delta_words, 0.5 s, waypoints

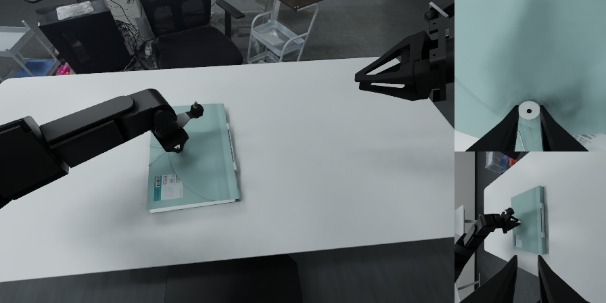R 228 228 269, -68 64 36, 70 71 6, 23. L -145 495 305, 6 100 5, 61 0 -79, 24. Base. Camera 547, 0 86 50, 100 0 0

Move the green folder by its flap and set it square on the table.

R right 0 tipaway 0 open 1 L right 2 up 4 cw 1 close 5 B500500500
